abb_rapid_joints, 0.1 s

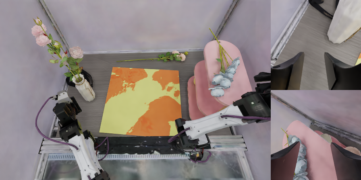R joints -80 56 95 -57 -36 31, 151 -487 452, 71 -66 -24, -63 -44 -64, 64. L joints 31 21 28 -32 5 2, 191 402 171, 82 38 -43, 42 -91 0, 40. Camera -156 13 955, 49 2 -87, -1 -100 -3
T_ROB_R: MoveAbsJ [-80.2,55.5,95.0,-56.7,-35.7,30.8], vmax, fine, tool0;
T_ROB_R: g_MoveTo 64.5;
T_ROB_L: MoveAbsJ [30.7,20.9,28.1,-32.5,5.1,2.5], vmax, fine, tool0;
T_ROB_L: g_MoveTo 39.9;

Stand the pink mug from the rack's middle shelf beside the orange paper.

T_ROB_R: MoveAbsJ [-94.9,53.5,86.1,-49.1,-53.4,24.1], vmax, fine, tool0;
T_ROB_R: g_MoveTo 65.5;
T_ROB_L: g_MoveTo 40.4;
